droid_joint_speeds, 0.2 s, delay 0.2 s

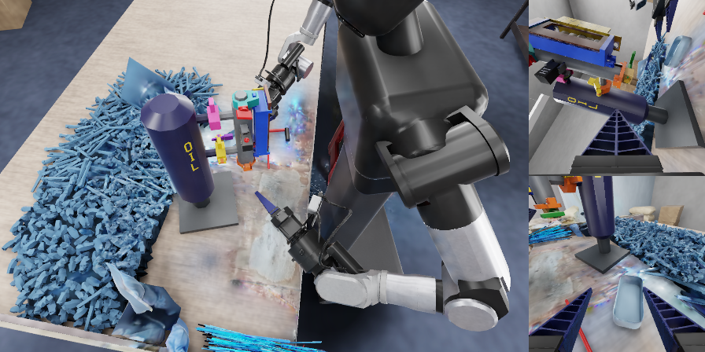R joints -7 -82 61 -98 -37 -44 -78, 305 -252 107, 65 72 -26, 74 -67 -3, 84. L joints 24 35 -17 -110 -26 -45 122, 274 94 202, 58 -80 15, -11 -26 -96, 0. Camera 278 469 887, -3 -53 -85, -100 5 0

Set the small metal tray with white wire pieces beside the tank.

[0.45, 0.18, -0.37, -0.25, -0.67, 0.35, -0.77, 0.19, 0.00, 0.00, 0.00, 0.00, 0.00, 0.00, 0.00, 1.00]
